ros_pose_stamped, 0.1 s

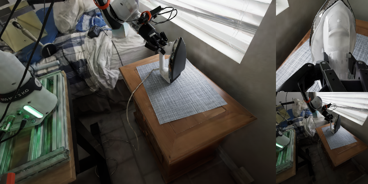R 617 38 168, 32 -81 -50, -93 -36 -1, 36. Camera 281 -499 561, 18 65 -73, 91 -40 -13
pose: {position: {x: 0.6174, y: 0.0385, z: 0.1678}, orientation: {x: 0.714, y: -0.490, z: 0.414, w: 0.280}}
gripper: {position: 0.0364}

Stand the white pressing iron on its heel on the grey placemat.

pose: {position: {x: 0.6133, y: 0.0491, z: 0.1594}, orientation: {x: 0.702, y: -0.483, z: 0.431, w: 0.296}}
gripper: {position: 0.0000}
